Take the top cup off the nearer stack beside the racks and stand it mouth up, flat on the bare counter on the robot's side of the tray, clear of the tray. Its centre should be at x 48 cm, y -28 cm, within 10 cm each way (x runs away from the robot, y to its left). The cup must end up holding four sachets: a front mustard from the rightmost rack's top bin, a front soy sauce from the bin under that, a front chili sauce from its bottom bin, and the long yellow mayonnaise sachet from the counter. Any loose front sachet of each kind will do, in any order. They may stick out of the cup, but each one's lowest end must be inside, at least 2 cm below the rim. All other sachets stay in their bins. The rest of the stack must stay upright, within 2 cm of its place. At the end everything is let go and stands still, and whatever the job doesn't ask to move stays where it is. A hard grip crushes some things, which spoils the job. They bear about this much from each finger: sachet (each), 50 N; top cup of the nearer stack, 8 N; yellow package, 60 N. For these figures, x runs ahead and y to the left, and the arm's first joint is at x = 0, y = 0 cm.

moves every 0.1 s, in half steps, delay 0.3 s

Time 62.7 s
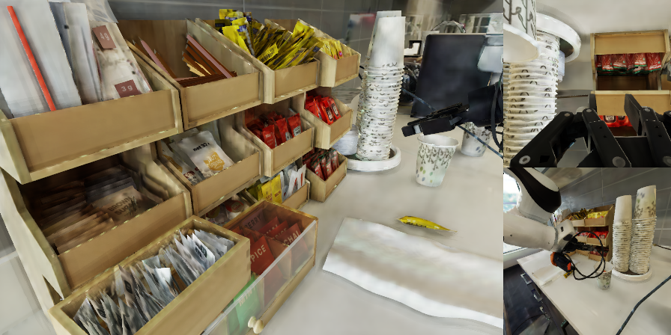C525 R575552410431546555438502421038e651448298

R401544489501490490500
R416540494501492492500
R438532501501496492500
R453528507500498494500
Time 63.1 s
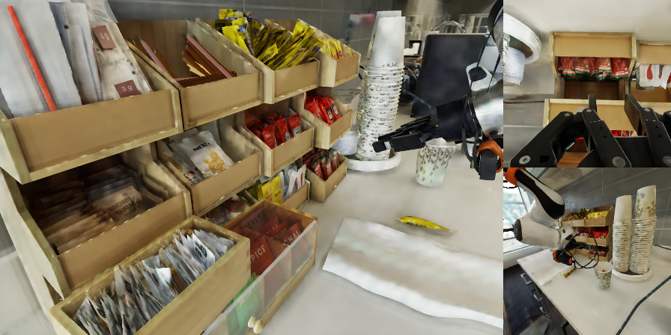C525 R557557402427548549445504416038e645449302

R469522512
R479518514
R485516515
R487514515
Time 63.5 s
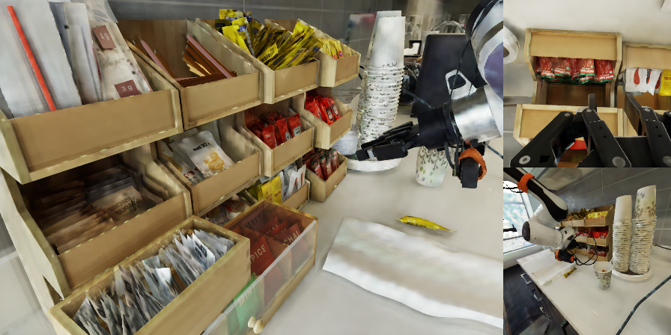C525 R551559400427548548448505415038e642450304

R487514513
R491512509
R497508508
R502502506
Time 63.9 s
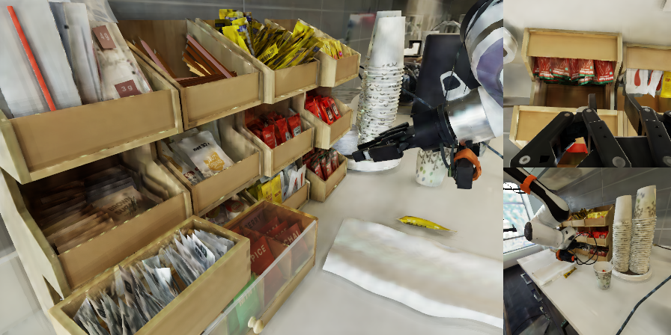C525 R549560401427549548448505415038e640451306

R506498504
R506494500
R504494498
R502494496
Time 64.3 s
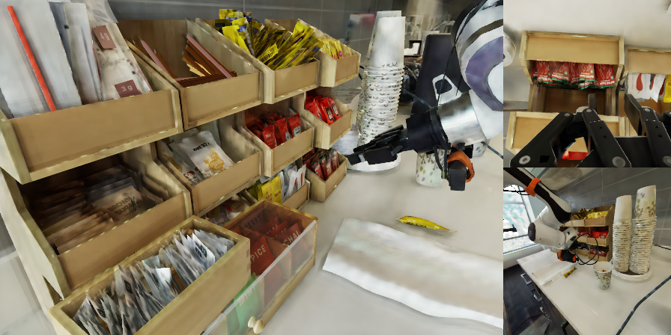C525 R548562403428550548447506415038e639451308

R500494494
R500494494
R502494496
R502494496
R502496496
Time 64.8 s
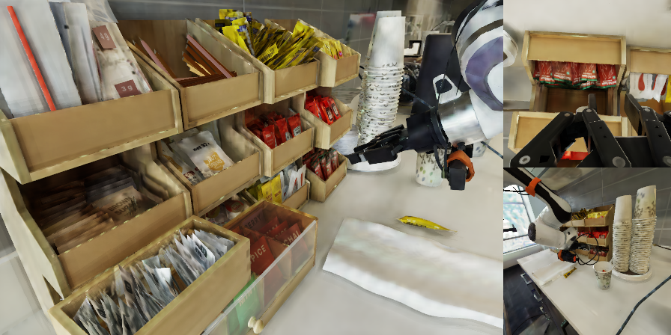C525 R549562403428550548447506415038e639451308

R504496496
R504498496
R504500496
R502502496
R502502496
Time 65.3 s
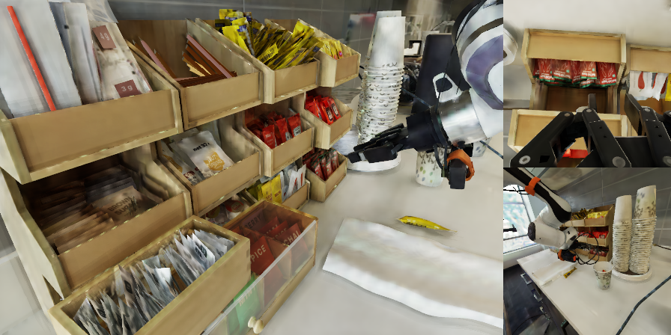C525 R548561403428550548447506415038e639451308

hold
hold
hold
hold
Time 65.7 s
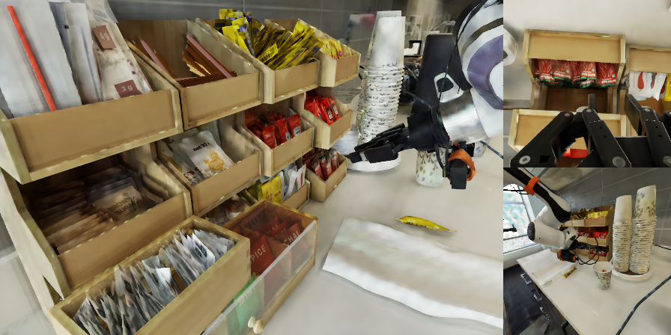C525 R549561402428550548447506415038e639451307

hold
R497514520
R493526538
R486542551
R477556562
R476552554
R470556550
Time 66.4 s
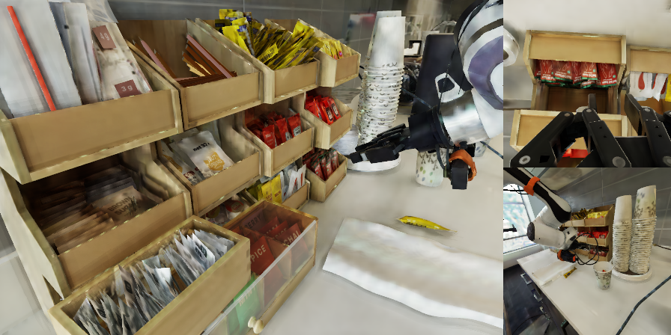C525 R549562404428550549447505416038e638452309

R467552544
R467544540
R467538540
R469532538e454526531
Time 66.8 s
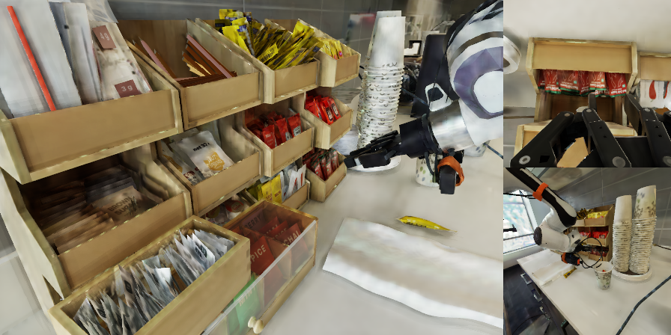C525 R547567408428550548447505415038e635454314

R469528536e454526525
R472526528
R468524524
R470524526
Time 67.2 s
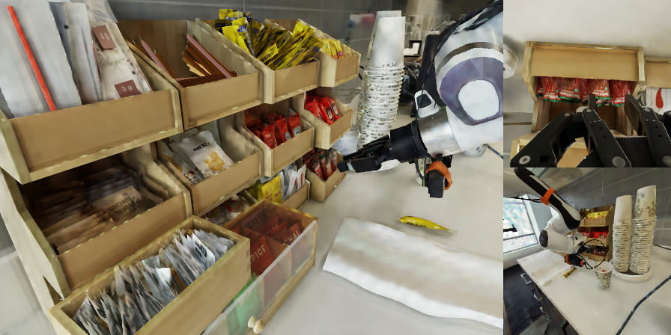C525 R545570411428550548447506415038e632456317

R472522526
R476522526
R476522524
R478520522e463518509
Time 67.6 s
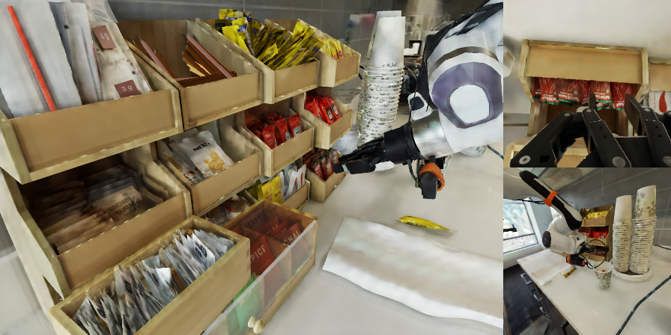C525 R543572412428550548448507415038e629457318

R480518521e465516507
R483516517
R483516515
R485514515
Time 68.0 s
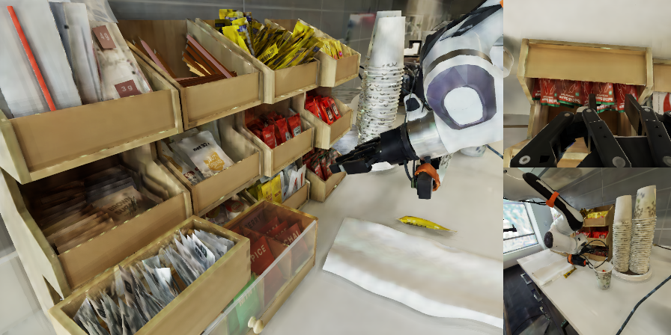C525 R542572413428550548448507415038e627458319

R487514515
R491512509
R494508506
hold
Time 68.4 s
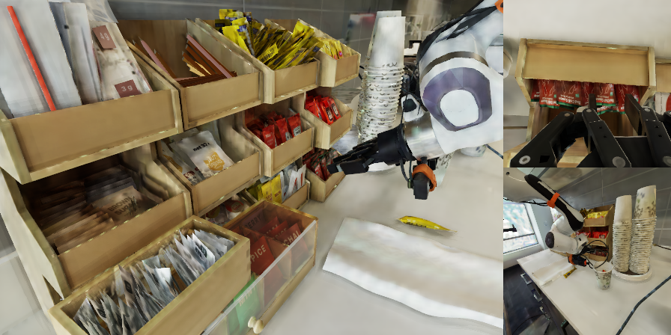C525 R540573415428550548448506415038e626459319

hold
R502494498
R502494498
R502494496
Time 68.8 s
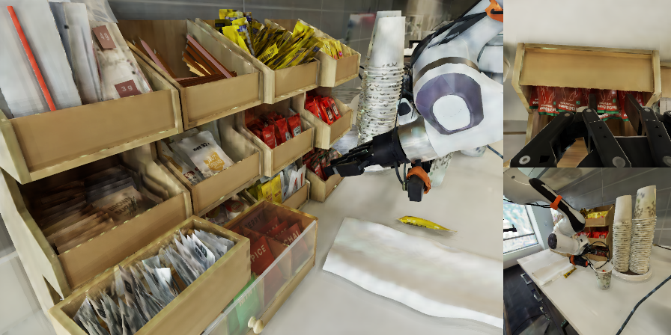C525 R539575416428550548447506415038e624460320

R502494496
R502494496
R502494496
R502494496
R502494496
R502496496
R502498496
R504500496
R504502496
R504502496
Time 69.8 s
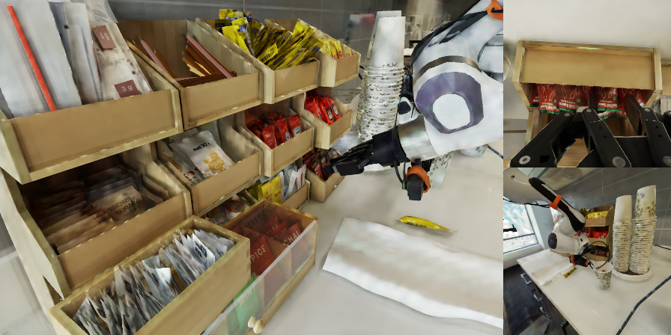C525 R539574416428550548447506415038e624460320

R504502496
R502502496
hold
hold
hold
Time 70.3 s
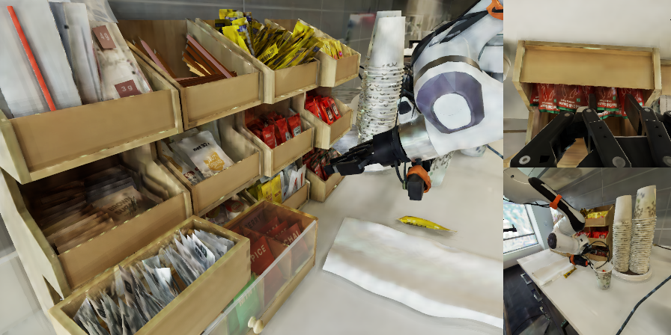C525 R540574415428550548447506415038e624460320

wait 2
R500500500500498500486
R500500500500498500486
R500500500500498500488
hold
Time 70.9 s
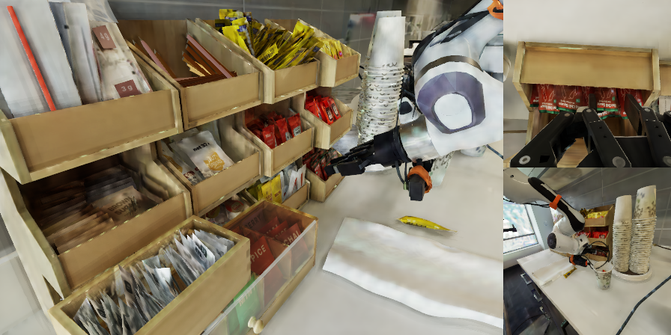C525 R540574415428550548447505415036e624460319

hold
hold
hold
hold
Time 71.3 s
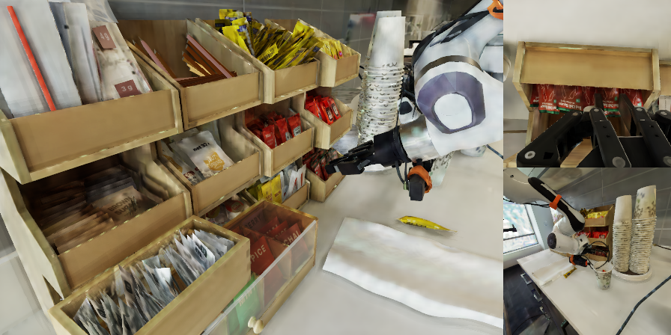C525 R540574415428550548447506415025e624460319

hold
hold
hold
hold
